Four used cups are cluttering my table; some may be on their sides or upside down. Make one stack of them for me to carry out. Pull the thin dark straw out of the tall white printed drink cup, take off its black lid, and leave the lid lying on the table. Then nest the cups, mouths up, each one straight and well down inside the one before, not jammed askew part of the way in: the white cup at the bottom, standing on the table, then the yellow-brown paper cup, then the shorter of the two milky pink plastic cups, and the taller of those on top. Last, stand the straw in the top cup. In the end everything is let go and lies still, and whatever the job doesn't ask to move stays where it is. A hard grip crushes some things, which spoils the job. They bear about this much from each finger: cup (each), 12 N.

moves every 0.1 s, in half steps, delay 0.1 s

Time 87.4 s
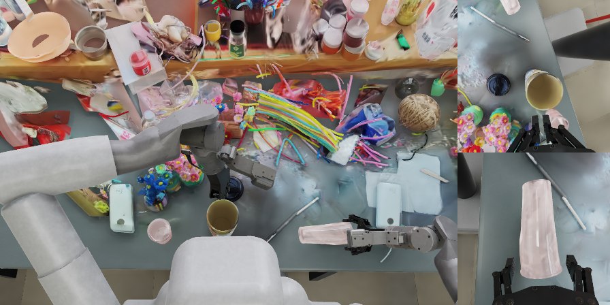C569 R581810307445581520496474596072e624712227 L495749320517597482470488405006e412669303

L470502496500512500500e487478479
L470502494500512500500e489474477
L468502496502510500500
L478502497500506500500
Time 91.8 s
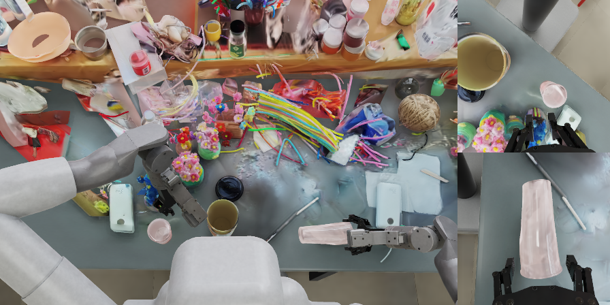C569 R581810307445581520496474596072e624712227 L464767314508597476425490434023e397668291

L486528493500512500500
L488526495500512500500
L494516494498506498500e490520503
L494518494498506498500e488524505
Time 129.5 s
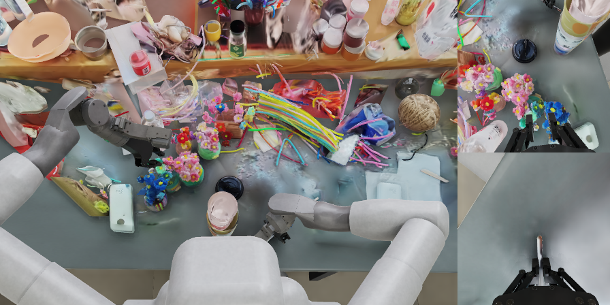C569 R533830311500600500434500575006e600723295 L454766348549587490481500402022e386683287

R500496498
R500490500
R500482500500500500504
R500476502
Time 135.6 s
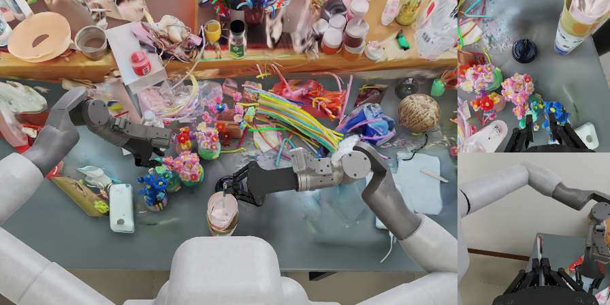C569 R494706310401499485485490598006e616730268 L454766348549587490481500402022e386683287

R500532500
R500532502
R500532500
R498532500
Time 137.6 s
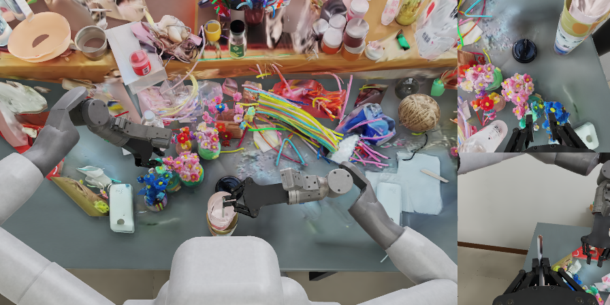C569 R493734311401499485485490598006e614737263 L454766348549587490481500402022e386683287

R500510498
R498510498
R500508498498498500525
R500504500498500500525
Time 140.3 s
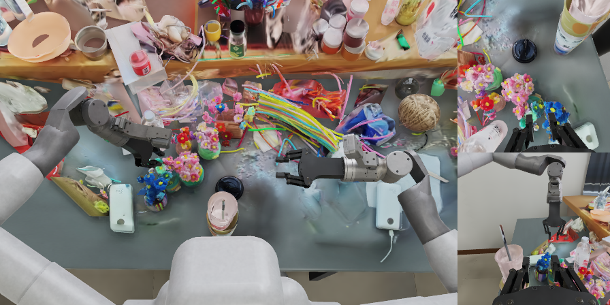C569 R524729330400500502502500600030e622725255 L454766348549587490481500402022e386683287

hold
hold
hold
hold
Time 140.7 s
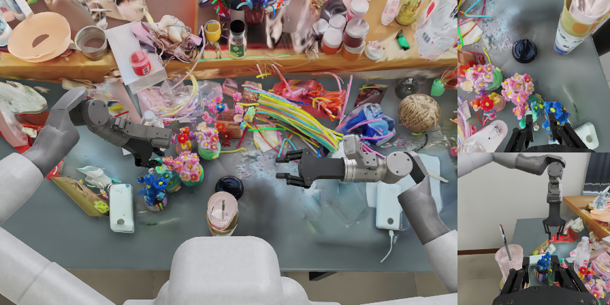C569 R524729329400500502502500600030e622725255 L454766348549587490481500402022e386683287

hold
hold
hold
hold
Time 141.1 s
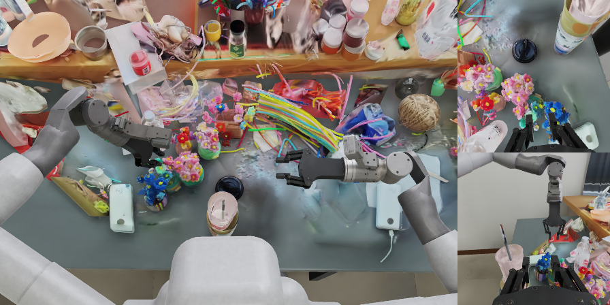C569 R524729329400500502502500600030e622725255 L454766348549587490481500402022e386683287

hold
hold
hold
hold
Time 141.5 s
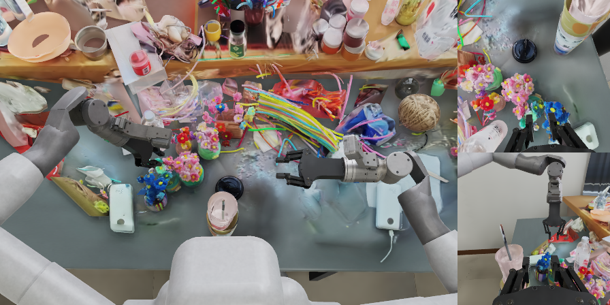C569 R524729329400500502502500600030e622725255 L454766348549587490481500402022e386683287

done
